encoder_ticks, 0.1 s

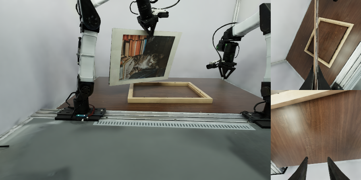R joints 5 105 86 -70 -1 -77, 343 -366 108, 2 1 -100, 99 -14 2, 48. L joints -61 100 129 -88 -18 10, 226 99 347, 50 -27 -82, -82 -46 -35, 8. Camera -560 130 303, 95 6 -31, 6 -100 0
2107,3246,3024,1256,2037,1169,48,1349,3189,3515,1044,1842,2162,8

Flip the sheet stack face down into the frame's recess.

2113,3261,3034,1245,2043,1081,48,1294,3220,3506,1117,1716,2278,0
